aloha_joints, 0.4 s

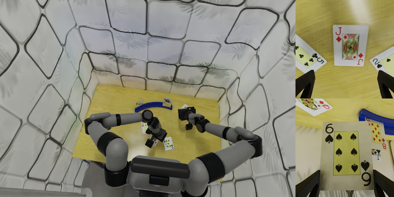R joints -72 53 -105 -99 -93 9 -19, 465 -165 151, 72 24 -65, -33 95 -2, 62. L joints -45 36 -74 -113 -56 -43 -72, 279 1 90, -1 -2 -100, 40 92 -2, 77. Camera -83 43 1210, 49 3 -87, 11 -99 3
[-0.794, 0.631, -1.293, -1.964, -0.978, -0.744, -1.253, 0.86, -1.257, 0.928, -1.825, -1.729, -1.623, 0.160, -0.338, 0.68]

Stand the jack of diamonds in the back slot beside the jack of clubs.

[-0.771, 0.608, -1.304, -1.945, -1.017, -0.747, -1.258, 0.87, -1.261, 0.928, -1.828, -1.729, -1.624, 0.168, -0.338, 0.62]
